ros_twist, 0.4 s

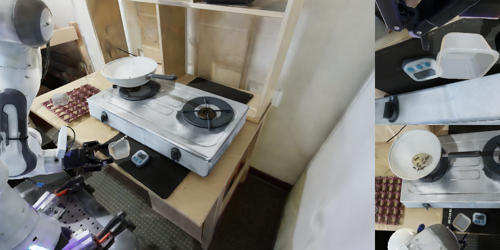R 335 88 32, 84 -50 -23, 51 86 -1, 85. Camera 101 -466 624, 61 44 -65, 58 -81 -1

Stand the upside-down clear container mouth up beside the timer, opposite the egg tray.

twist: {linear: {x: -0.010, y: 0.060, z: 0.151}, angular: {x: 0.24, y: -0.02, z: 0.00}}
gripper: {position: 0.084}
